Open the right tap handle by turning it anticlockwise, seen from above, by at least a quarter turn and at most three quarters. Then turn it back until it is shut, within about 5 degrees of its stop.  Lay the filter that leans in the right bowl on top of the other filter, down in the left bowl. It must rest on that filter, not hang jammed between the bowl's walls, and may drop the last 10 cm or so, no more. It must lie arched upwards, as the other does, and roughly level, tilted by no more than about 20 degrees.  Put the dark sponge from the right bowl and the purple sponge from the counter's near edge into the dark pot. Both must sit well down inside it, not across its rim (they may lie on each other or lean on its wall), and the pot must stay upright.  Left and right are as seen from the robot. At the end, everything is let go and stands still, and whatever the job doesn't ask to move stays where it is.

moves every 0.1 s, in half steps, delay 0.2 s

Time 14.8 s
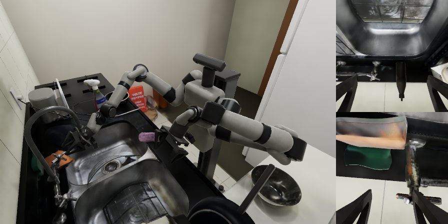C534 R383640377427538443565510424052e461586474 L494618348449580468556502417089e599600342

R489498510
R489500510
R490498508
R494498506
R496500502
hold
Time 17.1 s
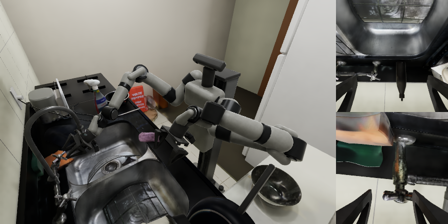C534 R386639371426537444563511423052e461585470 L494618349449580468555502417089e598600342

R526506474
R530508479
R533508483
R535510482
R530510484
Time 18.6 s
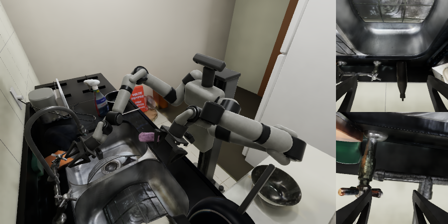C534 R394639360425537445562511422052e462585463 L493618349449580468555502417089e598600341

R509508501
R502506516
R505502525
R510498528
R519496526
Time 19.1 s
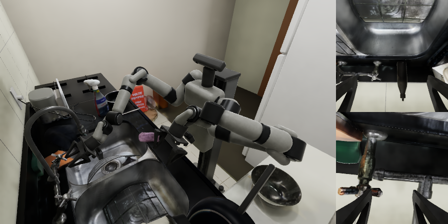C534 R395639360425537445562511422053e461586464 L493618349449580468555502416089e598600341

R521488519
R520488513
R513494509
R513494506
R516494505
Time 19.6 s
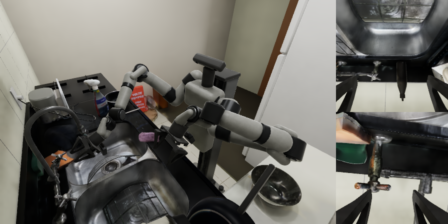C534 R398638366426538444563510423053e461584471 L493618349449580468555502417089e598600342

R517494506
R517494506
R517492506
R516494505
R512496500
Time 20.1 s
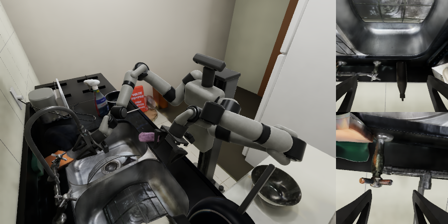C534 R400637368426538445563510423053e462583474 L493618349449580468555502417089e598600342

R508500498
R508502498
R508502498
R508502498
R507500497
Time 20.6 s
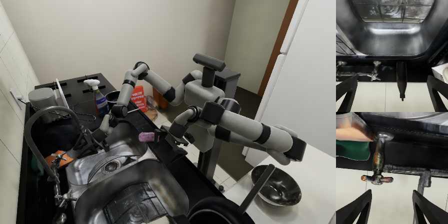C534 R400636369426538445563510423053e462583475 L493618349449580468555502417089e598600342

hold
hold
hold
hold
hold
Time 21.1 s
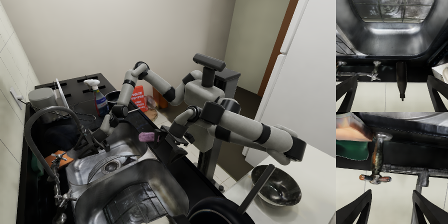C534 R401636369426538444563510423053e462583475 L493618349449580468555502417089e598600342

hold
R523482534 L465518513517502504492
R545464567 L433536526531506508492
R548446584 L419548528538506508487
R541438584 L420550531536506507492
R543456576500506493500 L419548528536506507488
R548470570501510484500 L420550531537506505492e437484487
R549484553503518473505 L418550530539506506488e430486490
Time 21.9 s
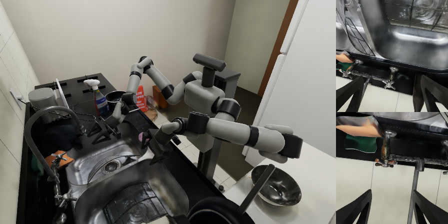C534 R413629382427539444564511424053e466580493 L479624354442581489550525417073e591594339

R553498544505522463505e515516531 L419554533538506508492
R557506533507522459508e509512515 L420554531536506507488
R555518533508524455506 L420552531536506507492
R554530538510524452508 L420554531537506505488e402480508
R557512530510524456506e505502503 L420554534539506506492e395480515
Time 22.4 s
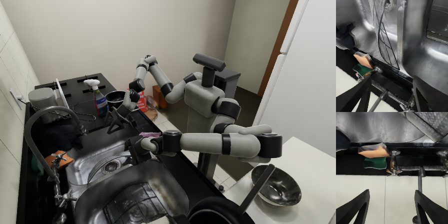C534 R427625395432559456554500416058e472582505 L458634363436574520542556428053e574590337

R555510529510524456508e502510504 L453532522519504503500
R554520531509526453505 L481504511
R556528534510526452507 L497496501
R556520531509526453506 Le487468508
R554516530508526455508e501520510 L497496501e486462510
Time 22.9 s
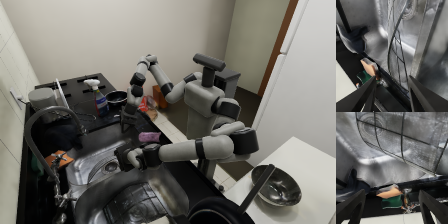C534 R445633405460589479531491405070e473581506 L444645368435565539537572442040e556588339

R554514530508526455506e500528512 L496496502
R557518530507526452508 L499500504
R556522531508528451506
R557518530509528453508 Le492476509
R557520530509526453505 Le490476508
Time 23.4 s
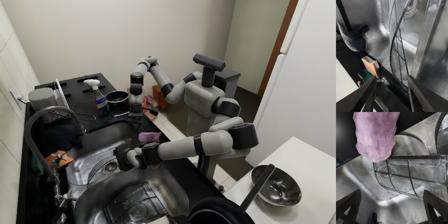C534 R459636412491599491509492401080e473584508 L443644368434565539537572441040e555584340

R549530524507518464505
R537538520505514474500
R527544510503508485500
R517548504502504494500
R510552499
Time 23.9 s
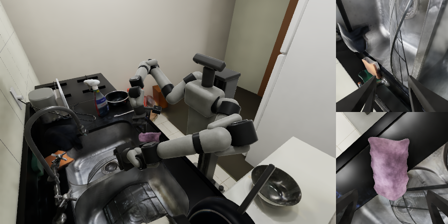C534 R471641419522597496489498401089e474590511 L443644368434565539536572441040e554582340

R509552501e497528501
R504534501e499524502
R503514499
R498504496
R496502495
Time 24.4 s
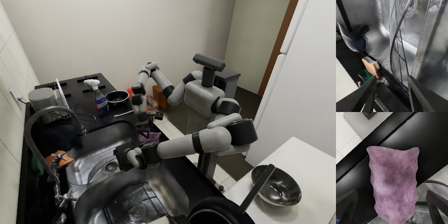C534 R475652420526596497488500401089e474595512 L443644368434564539536573442040e554581341

R496502495
R496500495
hold
hold
hold
L489514514
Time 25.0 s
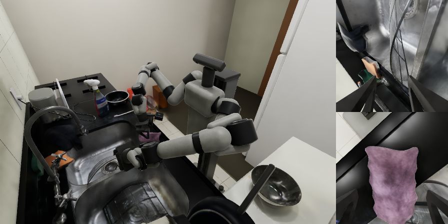C534 R475652420526596497487500401089e474595512 L443644368434564539536573442040e553581341

L476530525502498501500
L482524520
L484524518
L477518516
L477520521502500501500
L490514515
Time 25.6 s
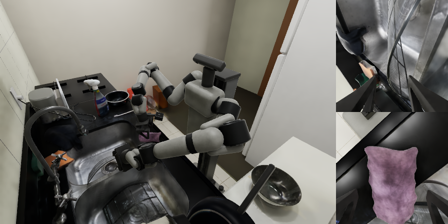C534 R475652420526596497487500401089e474595512 L440649372434564538537573442040e549583342

L487508506502500501494
L484504506502498501494
L485508509
L490506508
L488504504
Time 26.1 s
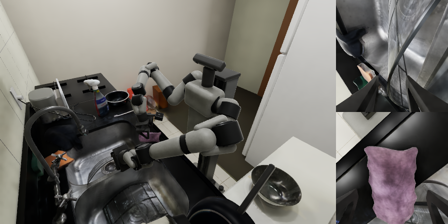C534 R475652419526596497487500401089e474595512 L437653374434564539538573443034e544585343

L487504506
L486506507
L488506507
L491500503501500503466
L496496502501500503466
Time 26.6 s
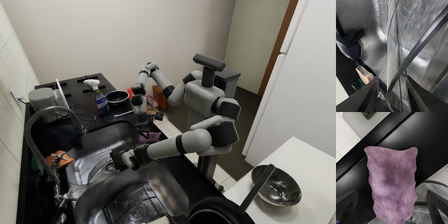C534 R475652419526596497487500401089e474595512 L435656376434565538538573443034e542586344

L496494499501500503481
L497498501
hold
hold
hold
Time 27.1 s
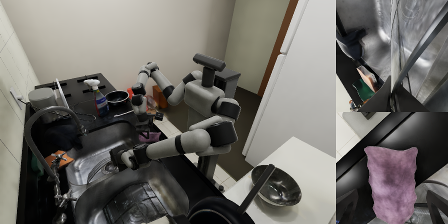C534 R475652419526596497487500401089e474595512 L434655376434564539537573443002e541586344

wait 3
L504472493
L509446487
L514416475495500497498
L515398469491500496498
L519390467491502496498
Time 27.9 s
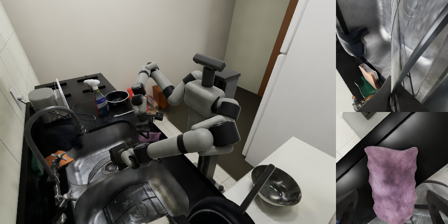C534 R475652420526596497487500401089e474595512 L435650375434564539538573444002e544584344

L522390466491502496498
L522394462489500495498e539466502
L520390458489498495498e537470502
L522388459491498496498
L526390460488500497498
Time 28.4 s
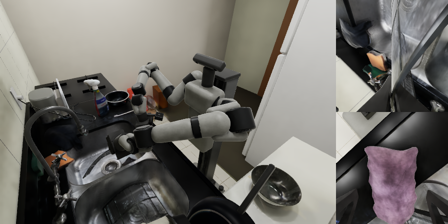C534 R475652420526596497487500401089e474595512 L440627367439571534542566437002e552573344

L531398449489500498498
L535406442492500497498
L539416440492500497498
L543422442492500497498
L546444444e525500495
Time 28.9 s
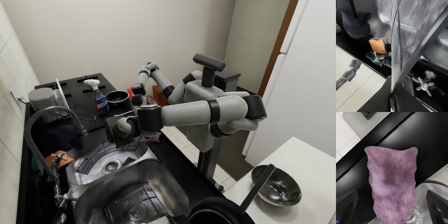C534 R475652420526596497487500401089e474595512 L448603355442576528544559432002e558566346

L549462446e532510487
L536480464
L535492468
L539496466
L541496462
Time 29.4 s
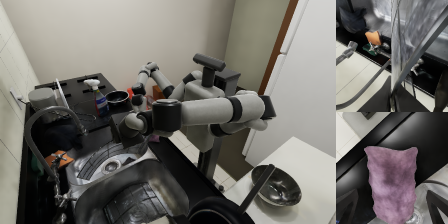C534 R475652420526596497487500401089e474595512 L457594343442577527545557431002e564565345

L525496476
L521492483
L522494481
L521494478
L519494481
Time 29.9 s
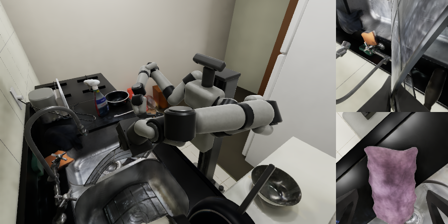C534 R475652420526596497487500401089e474595512 L464594337443577527545557431002e568568343

L516494487
L514494485
L515494488
L516496487
L515494488
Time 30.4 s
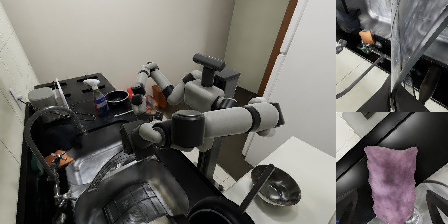C534 R475652420526596497487500401089e474595512 L467594334442577527545557431002e569569343

L509494494
L505494496
L504494498
L503494499
L503494499
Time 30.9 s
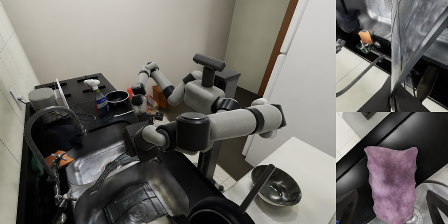C534 R475652420526596497487500401089e474595512 L469594332442577527545557432002e570569342

L503494499
L503496499
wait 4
L500530500
L501560498
L499574502
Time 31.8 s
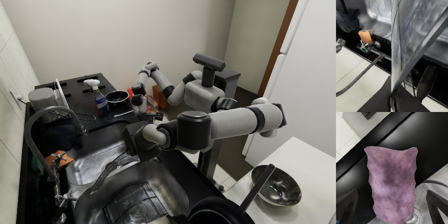C534 R475652420526596497487500401089e474595512 L469593332442577526545557431002e570569342

L500580500
L496574502505498503498
L497568505505500503498
L499572502505500503498
L496572502505500503498
